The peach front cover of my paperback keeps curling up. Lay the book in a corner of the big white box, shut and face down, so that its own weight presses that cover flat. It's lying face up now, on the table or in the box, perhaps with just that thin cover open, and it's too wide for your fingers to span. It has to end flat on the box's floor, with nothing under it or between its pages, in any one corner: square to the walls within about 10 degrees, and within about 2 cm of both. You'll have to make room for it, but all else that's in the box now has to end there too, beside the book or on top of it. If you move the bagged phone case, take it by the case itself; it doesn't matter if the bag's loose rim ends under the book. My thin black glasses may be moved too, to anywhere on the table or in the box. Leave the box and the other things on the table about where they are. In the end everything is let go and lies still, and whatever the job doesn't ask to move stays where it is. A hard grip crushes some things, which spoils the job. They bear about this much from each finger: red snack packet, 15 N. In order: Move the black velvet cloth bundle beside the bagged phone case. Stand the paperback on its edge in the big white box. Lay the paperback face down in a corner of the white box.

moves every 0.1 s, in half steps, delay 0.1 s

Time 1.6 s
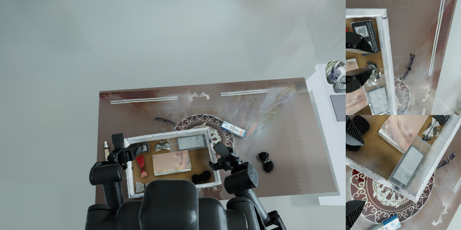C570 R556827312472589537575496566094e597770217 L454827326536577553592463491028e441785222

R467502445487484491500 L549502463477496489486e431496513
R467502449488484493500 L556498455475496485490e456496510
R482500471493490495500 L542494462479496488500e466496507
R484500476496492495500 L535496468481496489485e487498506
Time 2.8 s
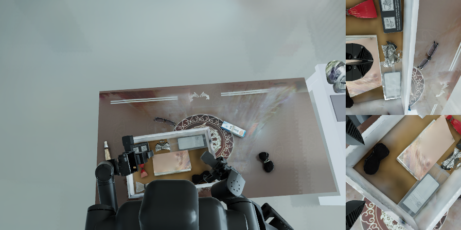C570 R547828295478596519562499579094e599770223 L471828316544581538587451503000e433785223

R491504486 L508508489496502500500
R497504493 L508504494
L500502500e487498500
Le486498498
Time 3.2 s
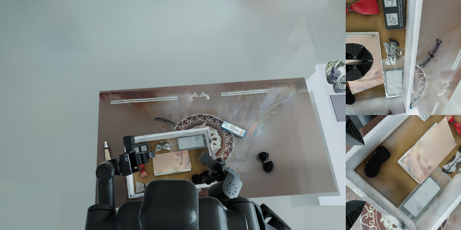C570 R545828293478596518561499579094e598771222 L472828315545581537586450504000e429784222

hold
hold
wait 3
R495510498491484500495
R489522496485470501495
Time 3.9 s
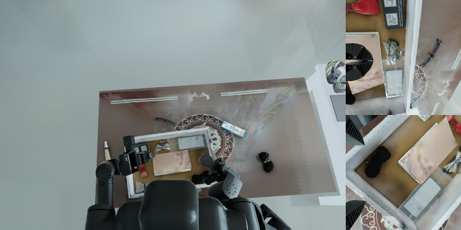C570 R545829293478596515559501581094e598771223 L472828315545581536586450504000e427784222

R494526501486464498494e510496531
R492526497484464499493e504500527
R491528495484466499490
R492526497485466501492
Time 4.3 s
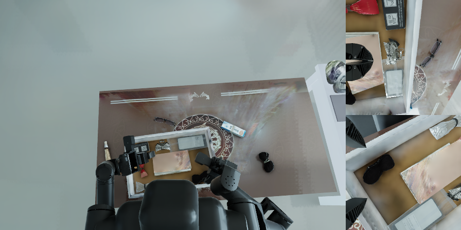C570 R542834292476597498537511592087e600770230 L472828315545581536587450504000e427784222

R492526497485464501490
R495526498484464499493
R494526496484464499491
R492526497484464499494e506488564
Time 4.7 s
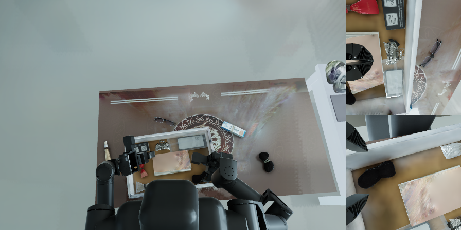C570 R540840290478595480511523597076e602769239 L472828315545581536587450504000e427784222

R494528496484466499491e506486568
R498526501486464498494
R496534497486468498493
R495542494488472499500
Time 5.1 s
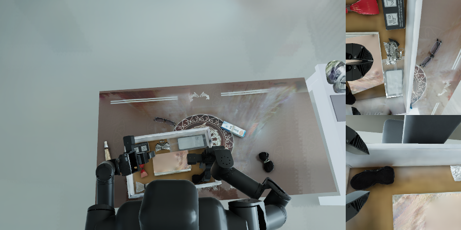C570 R539845289485592464486534593067e601767250 L472828315545581536587450504000e427784222

R497556488490476498500e483502535
R501568484492480497500e482502531
R505560491496488497500
R504550494
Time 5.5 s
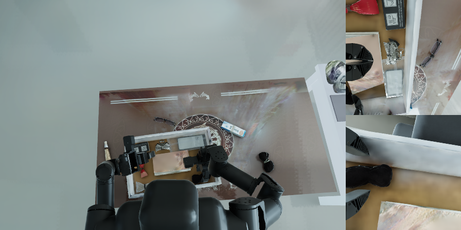C570 R538857287492590456472540587064e597769256 L472828315545581536587450504000e427784222

R499534503513498505500
R497520508526498508500
R500506500516500506494
R499500498504500503494
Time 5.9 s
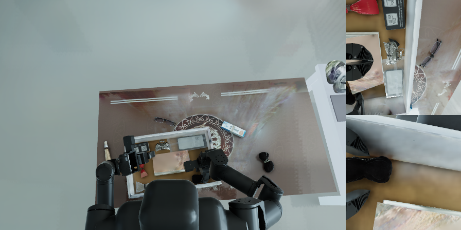C570 R538863288490593465470530590063e597769254 L472828315545581536586450504000e427784222

R501500502500500500487
R501500502500500500487
R501500502502500499487
R501498502502500499487
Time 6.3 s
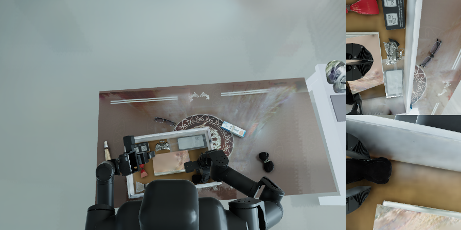C570 R538863287489593466469529591050e598769253 L472828315545581536586450504000e427784222

R500500500500500500487
R502500499500500500487
R502500499500500500487
R500500500500500500487
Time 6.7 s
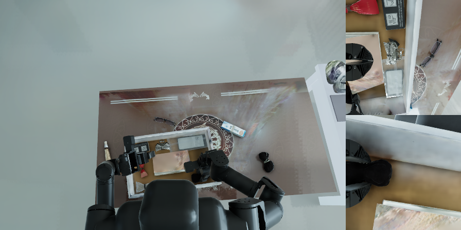C570 R537863288489594466469529591037e598769253 L472828315545581536586450504000e427784222

R500500500500500500487
R500500500500500500494
R500500500500500500494
R499468507500500500494
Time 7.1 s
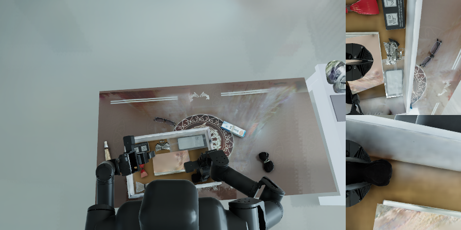C570 R538863288489594466469529591036e599769253 L472828315545581536586450504000e427784222

R498434514500500500504
R492422535508502503500
R489426547513502505500
R490434554518504505500
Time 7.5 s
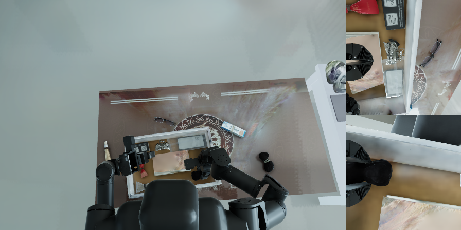C570 R537852291489594469470527591036e601766254 L472828315545581536586450504000e427784222

R490438562523506507500
R492464539514504507500e513484509
R498486514e507490510
hold
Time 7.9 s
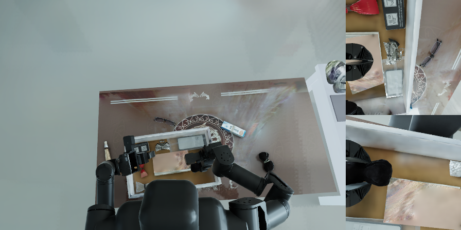C570 R536842300484597479472516595036e604763255 L472828315545581536586450504000e427784222

hold
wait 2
R495500531507502501500
R490502562515506504500
R489502570518506505500 Le465492497
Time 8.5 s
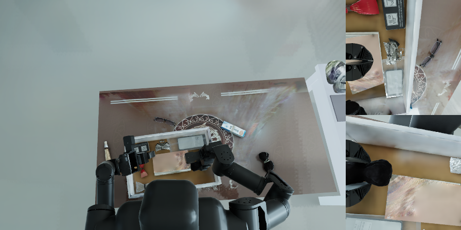C570 R535842304483597483473512595036e604763257 L472828315545581536586450504000e427783222

R493502570517506503500 Le454488496
R493504572518506505500 L500502496
R492502571518504505500 L504498498
R493504568517506503500 Le458486500
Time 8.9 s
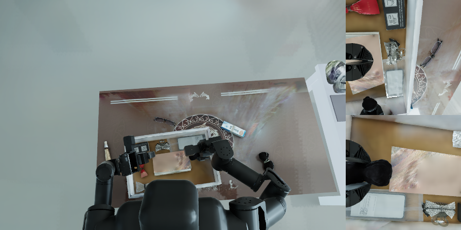C570 R533843318480598496477499597036e601765259 L473829315546581536586450504000e422782222

R491504573520506504500 Le449484500
R490504567518506505500
R493524559514504502500
R493542554512504503500
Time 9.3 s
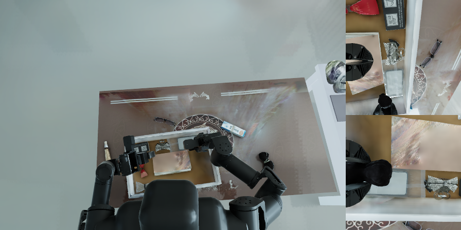C570 R531845332477597510481486597036e597766261 L472828315545581536587450504000e418781222

R499534534505502502500
R501542515
R499554516503502501500 Le482494500
R498554505 Le483494501
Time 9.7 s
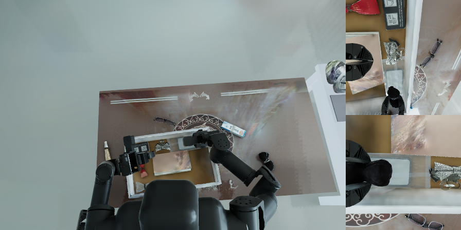C570 R530853339476596515482480596036e593768263 L472828315545581536586450504000e417781222

R501542497
R498522496497500499520
R500510496497500499520
R502506495499498498516
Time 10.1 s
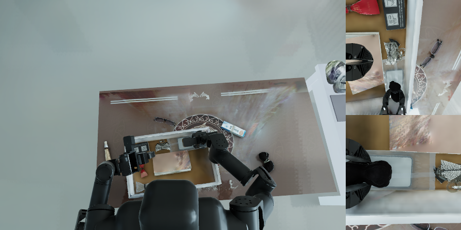C570 R530859340476596515483480597044e590770264 L472829315545581536587450504000e415780222

R501502497500500500506
hold
hold
hold
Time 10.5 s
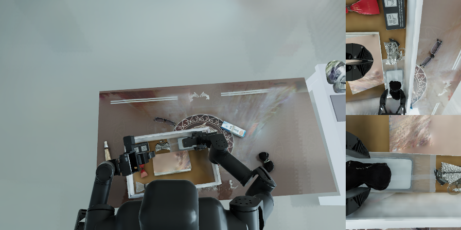C570 R530860339476596515483481597055e590770264 L472828315545581536587450504000e415780223

hold
R501470497 L515510508496500500500
R501440493 L530520517492502497500
R499440498 L530520517492502497500
R489446485504500500505 L528522517490502498500
R481442474505502502505 L536526520489504496500
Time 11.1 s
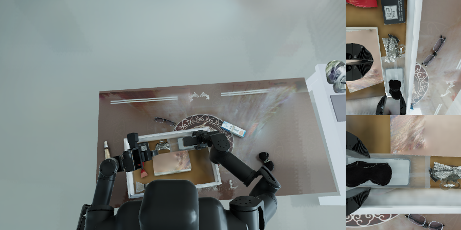C570 R530850338477596516483480597055e594768262 L477832318547582532586449506000e418781228

R478454473 L530520517492504497500e504500540
R469480468510504502514 L525518515493502499500e499498536
R459498455516506501513e487526451 L525522515491502500500
R442506435513504505510 L529522515490502498500
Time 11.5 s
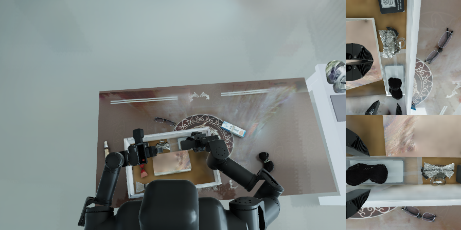C570 R526842333477594523486473595065e596769258 L483836321549583526585448507000e420782236

R461504456506504504500 L519514511495502498500
R463504460508504503513 L518514509495502498500
R457502456515506504513 L524520513490502498500e501494539
R442510435512506506510 L532522516490502498500e503490547
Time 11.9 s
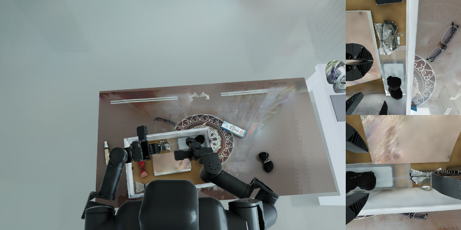C570 R518843325476591533491464593077e592773249 L488839324551584521584447508000e422782242

R464508457506504504505 L516516510
R467514463508502503510 L518516509494502501500
R470518470512506501509 L524520513493502499500
R465526455506504504508 L525518515492504497500
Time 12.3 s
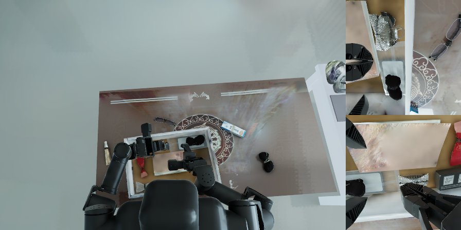C570 R510844317475588542495456590088e588777242 L493842327552584516584446510000e423780249

R476518469505502502500 L516514510493502499500e499488534
R490522483504502500500 L516512510496500500500e497488530
R496524495 L512514507496502500500
R500526496 L512514506
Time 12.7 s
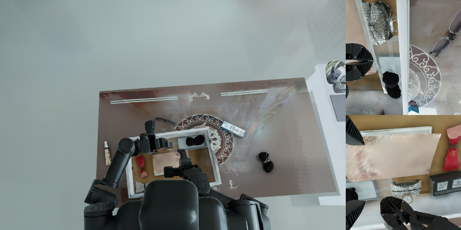C570 R506849313475585546498452588094e585779237 L497845329553584512583446511000e425779256

R500518500 L511510508496502500500
R499516498 L511510504
R499516498502500499500 L510508506
R499516498 L511508504497500499500e494490520
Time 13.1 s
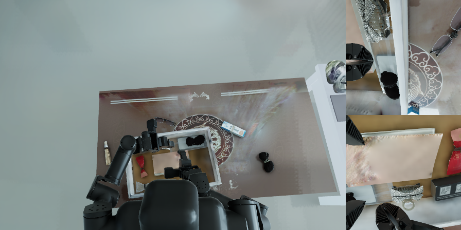C570 R506852312475585546498452588094e584779236 L499846330554584510583446511000e426777260

R496514497 L511508504496500500500e492488524
R497508499 L501508502
L499504498
hold
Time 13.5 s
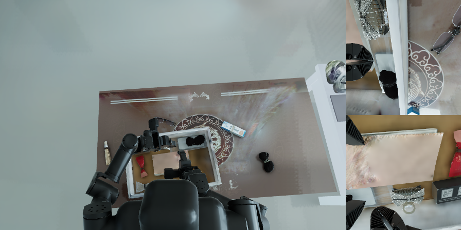C570 R506855312476585546497452587094e583779235 L501847331554584508583445512000e426776263

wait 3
R500504500
R500508500
R500510500
R500510500
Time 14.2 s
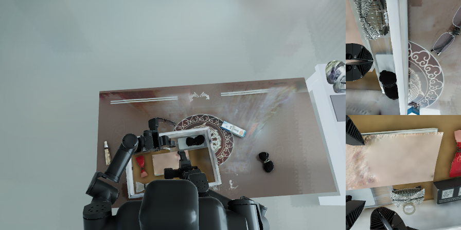C570 R506856312475585547497451587094e583779235 L501847331554584508583446512000e426776262

R500510500
R502510499
R499510498
R499510498
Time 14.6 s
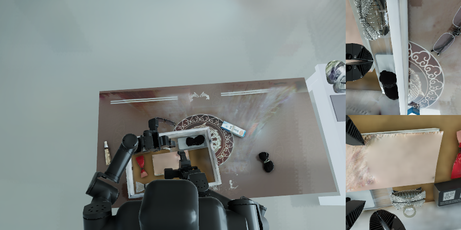C570 R506857312475585547497451587094e582780235 L501847331554584508583446512000e426776262

R500510500
R502512499
R502506499
R500500500
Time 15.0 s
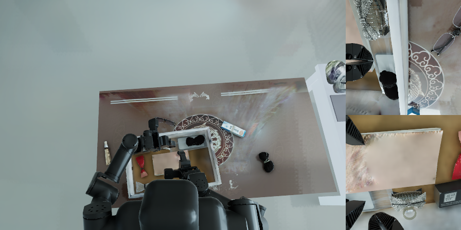C570 R506859313475585547498451587095e582780235 L501847331554584508583446512000e426776263

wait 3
R503496488 L518518500
R508490474503500501500 L535536499
R506498462 L541540494
R507506459 L531538496
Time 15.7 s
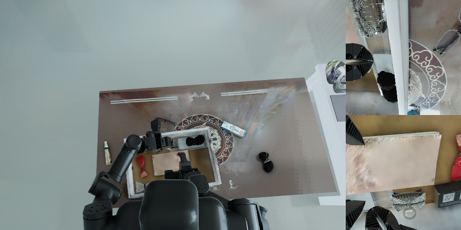C570 R507858310475584548498450587094e583779233 L504852331554584508583446513000e429776263

R503520474 L518538496
R502532490 L511536495e503492516
R499524498 L505520497e494490516
R501516506 L498514496
